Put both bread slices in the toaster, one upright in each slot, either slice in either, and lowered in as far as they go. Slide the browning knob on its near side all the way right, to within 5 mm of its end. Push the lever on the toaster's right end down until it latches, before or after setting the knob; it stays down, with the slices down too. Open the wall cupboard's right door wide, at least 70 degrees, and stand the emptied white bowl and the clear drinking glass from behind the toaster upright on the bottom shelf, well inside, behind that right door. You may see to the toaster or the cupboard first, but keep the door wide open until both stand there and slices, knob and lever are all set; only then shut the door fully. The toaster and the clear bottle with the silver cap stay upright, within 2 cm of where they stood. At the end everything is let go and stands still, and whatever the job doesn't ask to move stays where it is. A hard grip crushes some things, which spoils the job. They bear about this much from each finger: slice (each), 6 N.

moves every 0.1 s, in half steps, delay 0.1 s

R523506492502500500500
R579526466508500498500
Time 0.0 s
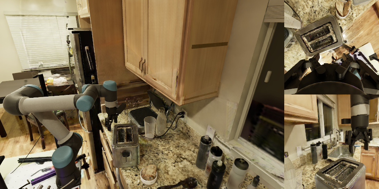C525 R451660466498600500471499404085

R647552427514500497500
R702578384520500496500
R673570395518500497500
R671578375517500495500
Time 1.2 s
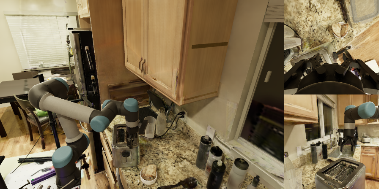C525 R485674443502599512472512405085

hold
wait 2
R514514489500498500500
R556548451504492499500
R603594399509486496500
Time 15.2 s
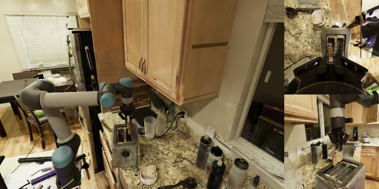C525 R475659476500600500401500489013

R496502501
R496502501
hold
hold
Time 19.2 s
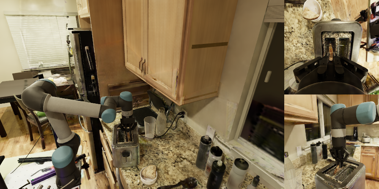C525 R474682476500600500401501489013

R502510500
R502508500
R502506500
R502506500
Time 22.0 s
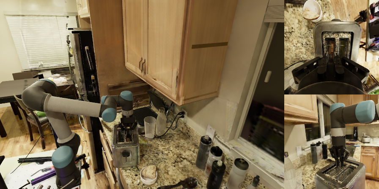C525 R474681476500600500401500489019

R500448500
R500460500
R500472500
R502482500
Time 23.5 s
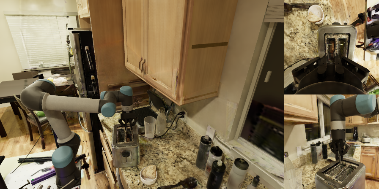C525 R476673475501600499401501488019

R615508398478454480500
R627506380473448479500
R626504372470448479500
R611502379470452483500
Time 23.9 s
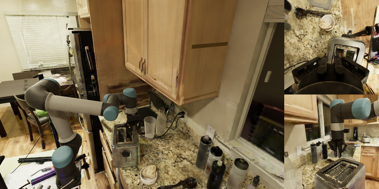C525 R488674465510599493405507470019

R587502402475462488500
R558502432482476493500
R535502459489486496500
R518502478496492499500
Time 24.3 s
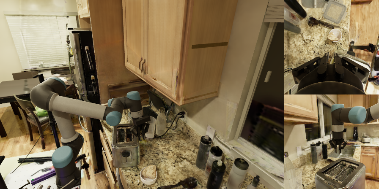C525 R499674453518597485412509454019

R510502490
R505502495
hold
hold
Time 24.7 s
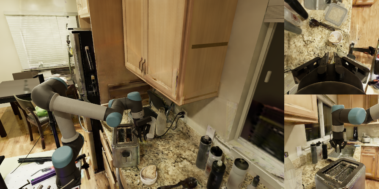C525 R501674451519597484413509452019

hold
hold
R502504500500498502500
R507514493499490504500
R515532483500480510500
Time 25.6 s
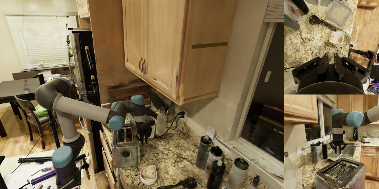C525 R504680447514598486419503441019

R542600435513434526500
R538600434515434524500
R533594439514440522500
R526580446514448518500
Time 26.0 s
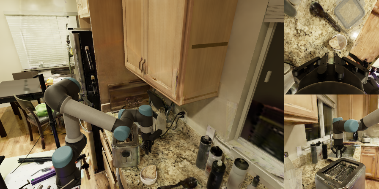C525 R509691440506600494438499422019

R519560460511460512500
R511540473508474509500
R505524485505486505500
R503512493502492502500
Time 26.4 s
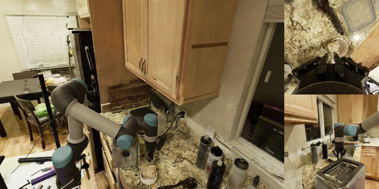C525 R512699435501600499453499412019

R500506498
hold
hold
hold
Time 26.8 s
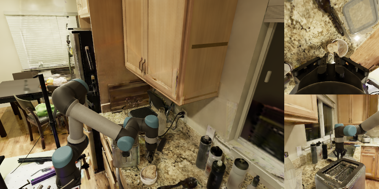C525 R512700434500600500455500411019

hold
hold
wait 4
R506508497500500500540
R511520496500502500540
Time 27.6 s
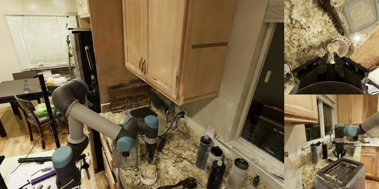C525 R512701434500600500455500410019

R515530493500502500540
R519538492500502500540
R519544492500500500539
R519546492500500502526
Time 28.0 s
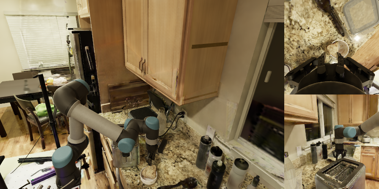C525 R513703433500600500455500411047

R517548493500500502512
R513550491500500502507
R511550492
R507546493
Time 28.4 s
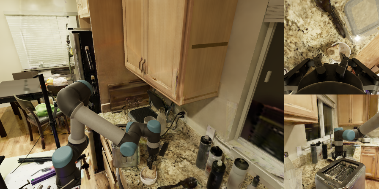C525 R515708433500600500455500411066

R502544491
R500542492
R498540490
R495528487
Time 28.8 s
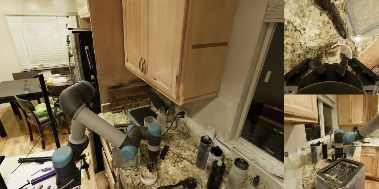C525 R516713432500600500455500411066

R492518481
R490510480
R490504480
R487496476
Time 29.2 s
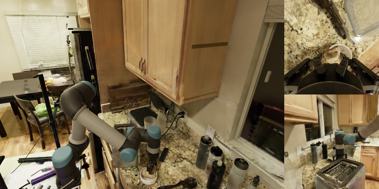C525 R515716430500600500455500411066

R486488472
R487486476
R490488480
R491492485
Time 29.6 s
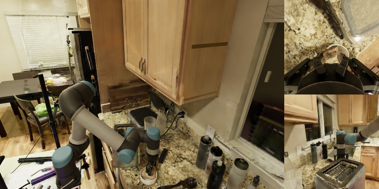C525 R514715427500600500455500411066

R493494487
R494496489
R494496491
R494496491
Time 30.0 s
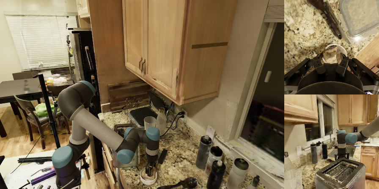C525 R513714426500600500455500411066

R495496493
R497496493
R497496493
R497496493
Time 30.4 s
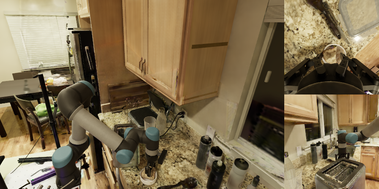C525 R512714425500600500455500411066

R494496491
R494496491
R495496493
R497498494
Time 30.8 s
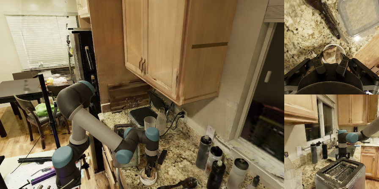C525 R512713424500600500455500411066

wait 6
R497492493
R493486483
R493484483
R493486483
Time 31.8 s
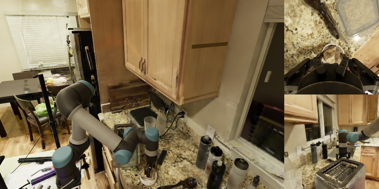C525 R511713423500600500455500411066

R493490487
R496494491
R497496493
R497496493
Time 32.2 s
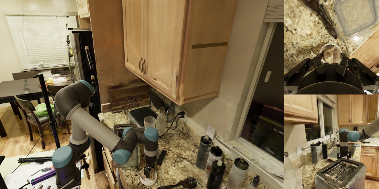C525 R511711421500600500455500411066

R497498493
R497498493
R497498493
R497498493
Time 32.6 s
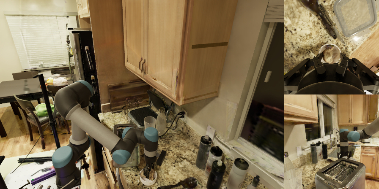C525 R510711420500600500455500411066

R497498493
R497498493
R497496493
R497498494
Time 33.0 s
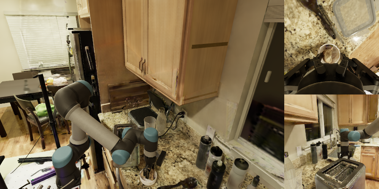C525 R510710419500600500455500411066

R497498496
hold
hold
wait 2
R500502502500500500460
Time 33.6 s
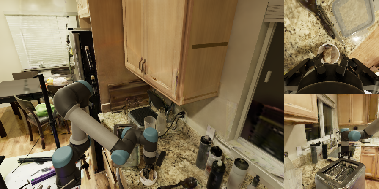C525 R509710419500600500455500411066

R503502504500500500460
R503504506500500500460
R503504507
R503504507500500500462
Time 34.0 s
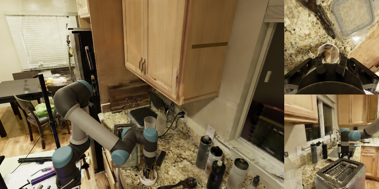C525 R509710419500600500455500411051

R503506507500500500475
R503506506500500500489
R503506504500500500494
R502506502
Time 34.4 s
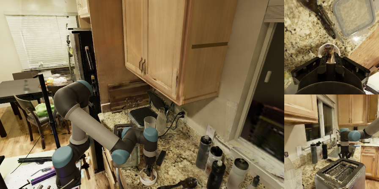C525 R510710419500600500455500411021

R502504502
R502504502
hold
hold
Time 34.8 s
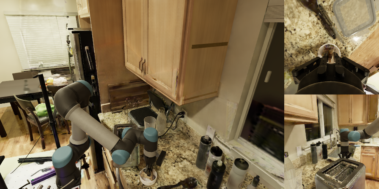C525 R510711419500600500455500411020

hold
hold
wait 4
R500498500500500500492
R500498500500500500492
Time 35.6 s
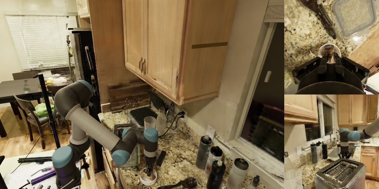C525 R510711420500600500455500411020

R500500500500500500492
hold
hold
hold
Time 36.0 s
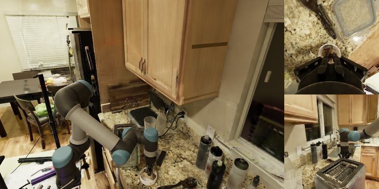C525 R510711420500600500455500411012

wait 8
R500488500
R500476500
R500464500
R500454500
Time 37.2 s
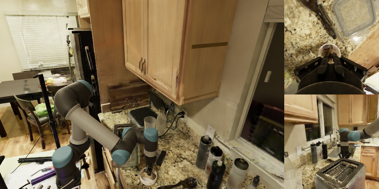C525 R510710420500600500455500411012

R500450500
R500456500
R500456500
R500454500
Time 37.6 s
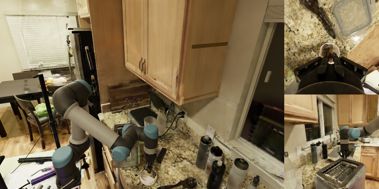C525 R510705420499600500455500411012

R502452500
R502448500
R502446500
R502456500
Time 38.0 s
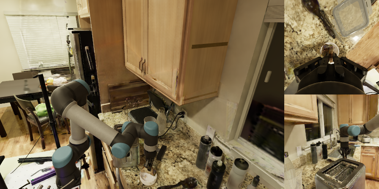C525 R510700420499600500455500411012

R500468500
R500478500
R500486500
R500490500
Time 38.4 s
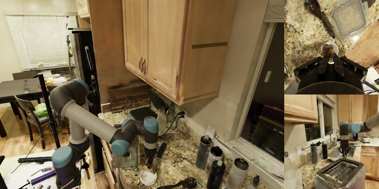C525 R510696420499600500455500411012

R502494500
R502494500
hold
hold
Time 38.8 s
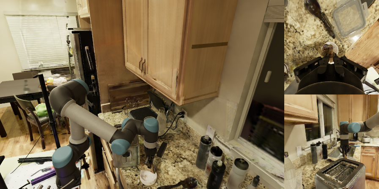C525 R510695420500600500455500411012

hold
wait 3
R500498502500502500500
R500488510500508500500
R502474522500516500500
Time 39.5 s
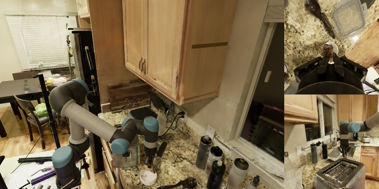C525 R510695420500600500455500411012

R503454536500528498500
R502434553500538498500
R501416567498548498500
R497400578498556498500
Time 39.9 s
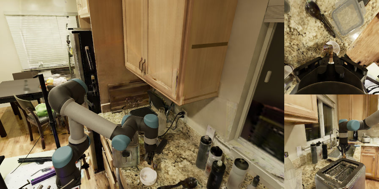C525 R510690423500600500446500416012

R492388587498562498500
R485380592498566498500
R480378596497568496500
R473378595499568496500
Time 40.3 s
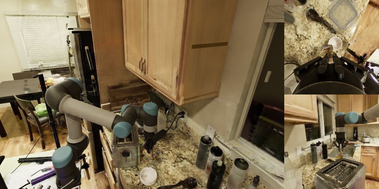C525 R510678433501600499427499432012

R469382592499566496500
R465392584499560496500
R465404574500554498500
R469422561500544498500
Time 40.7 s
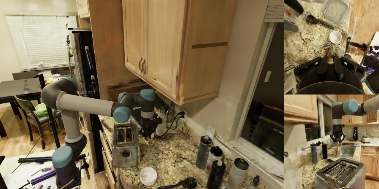C525 R506664444502600498411500454012

R476442545500532498500
R485462529500520498500
R491478516500512500500
R496488509500506500500
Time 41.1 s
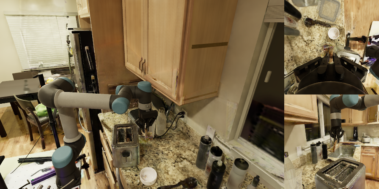C525 R503656450502600497405501468012

R496494503
R498498502
hold
hold
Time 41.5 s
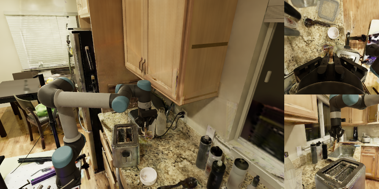C525 R503655451502600497405501470012

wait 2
R486506513501502504500
R446520547501510518500
R389536589503518536500
R328548623498526555500
R285550639495532568500
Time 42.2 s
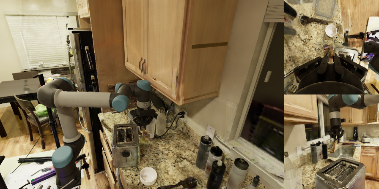C525 R497656456496600498404495473012

R320538610493526556500
R323528595488524553500
R357518570488520543500
R397512546490514531500
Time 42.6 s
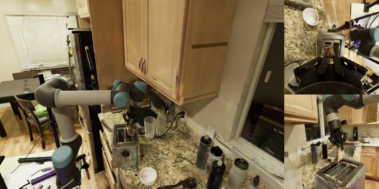C525 R475661471471596497405471484012

R434508529494508520500
R464506515496504511500
R481504508
R491504504
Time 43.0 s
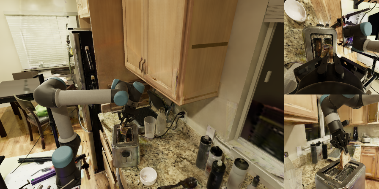C525 R465662475462592496408462490012

R494504501
R496504501
hold
hold
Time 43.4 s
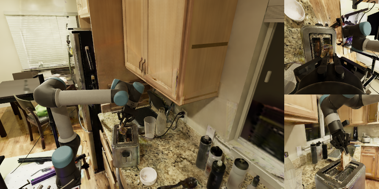C525 R464662475461592495409461490012

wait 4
R502510500
R502522500
R502534500
R502542500
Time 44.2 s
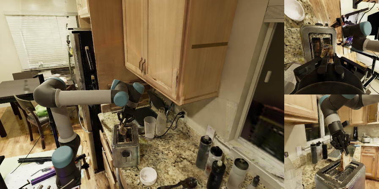C525 R464664475461592496409461490012

R502548500
R502546500
R500546500502500498500
R498544498501502496500
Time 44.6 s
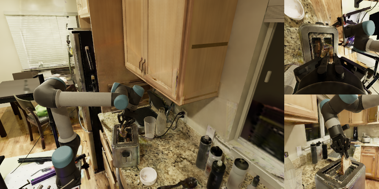C525 R464668475461592496408461490012

R496542499501502494500
R496538499500502492500
R496534499500500492500
R498526498500500492500
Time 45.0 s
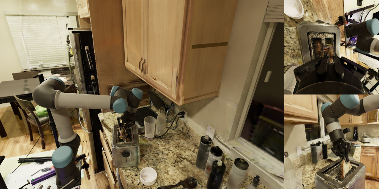C525 R464673475463593496408463490012

R496524499500500492500
R496522499500500490500
R496522499500500490500
R494520499502500489500
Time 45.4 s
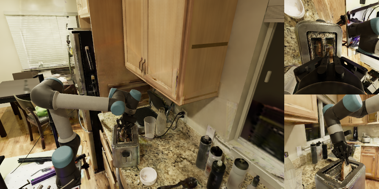C525 R464677475467594497406467490012

R494518499502500489500
R496516499500500490500
R496516499500500490500
R498512498500500492500
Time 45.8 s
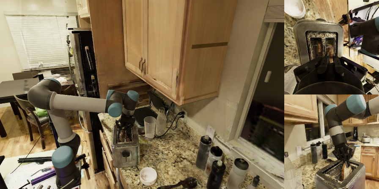C525 R463679475471596497405471490012

R498512498500500492500
R496510499501500494500
R496510499501500494500
R496510499501500494500
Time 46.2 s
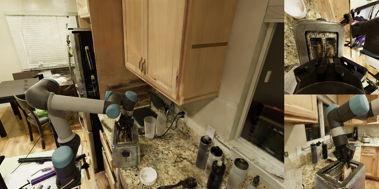C525 R463680475474597497404474490012

R498510498501500494500
R498508498501500494500
R498508498501500494500
R498508500501500494500
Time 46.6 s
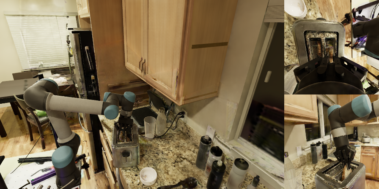C525 R462681475477597498403477490012

R498508500501500494500
R498508500501500494500
R498508498501500494500
R498508498501500494500
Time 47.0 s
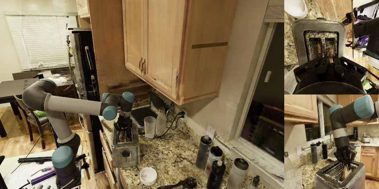C525 R462682475479598498403479490012

R498508498501500494500
R498506500
R500504500
R500504500
